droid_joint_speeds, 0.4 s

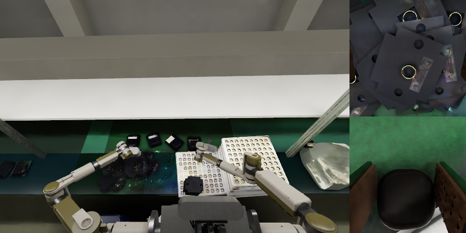R joints -37 104 -25 -157 -64 -93, 665 -175 26, 47 -36 -81, -42 -90 15, 43. L joints 24 37 -96 -63 64 -49, 529 419 136, 22 0 -98, -1 -100 0, 83. Camera -48 70 1342, 62 3 -79, 1 -100 -3

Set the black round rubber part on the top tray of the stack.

[0.08, -0.16, -0.35, 0.04, -0.20, 0.02, 0.57, 0.00, 0.00, 0.00, 0.00, 0.00, 0.00, 0.00]
